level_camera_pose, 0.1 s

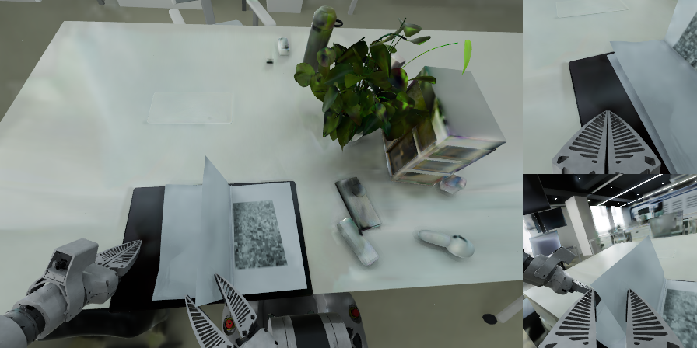R -80 485 -3, -64 23 73, 77 24 60, 54. L -288 609 101, 18 78 59, 96 0 -29, 0. Camera 627, 5 88 47, 100 -6 0
R480621249436523573577524560054 L428652275518578559596500471000

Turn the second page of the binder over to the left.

R474624250434520573575507566055 L428652275518579559596500471000
